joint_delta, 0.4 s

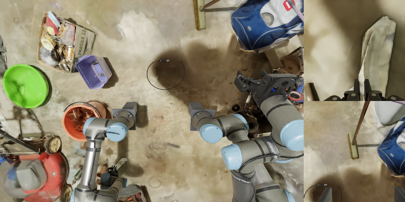R joints -73 -54 -110 -78 84 14, 375 -336 772, 50 2 -87, 1 -100 -1, 87. L joints 84 -155 -89 -31 92 210, -618 469 63, 9 -7 -99, -59 -81 0, 9. Camera 433 16 1442, -26 5 -97, -1 -100 -5

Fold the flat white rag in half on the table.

L500492495518493496491
